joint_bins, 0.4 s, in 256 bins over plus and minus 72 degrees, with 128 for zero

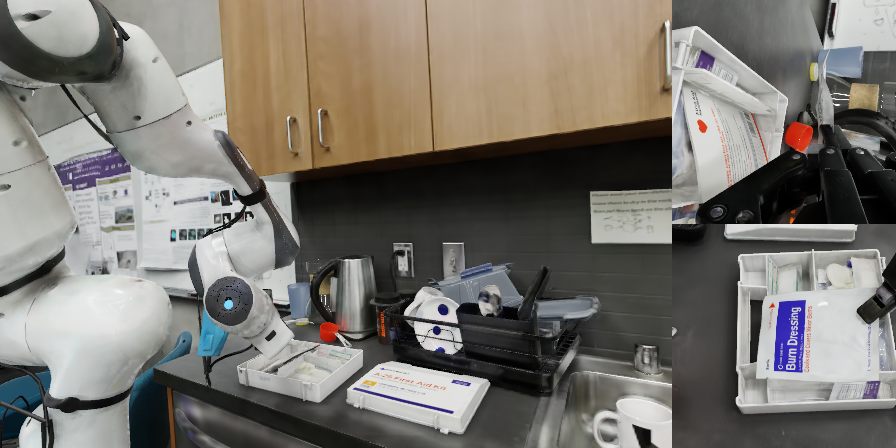R joints 24 -25 -26 -170 128 143 -67, 424 100 137, 74 56 -37, 34 17 92, 3. Camera -178 -549 382, 81 59 -3, 59 -81 -6

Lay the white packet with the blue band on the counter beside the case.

128 128 128 128 128 128 128 0
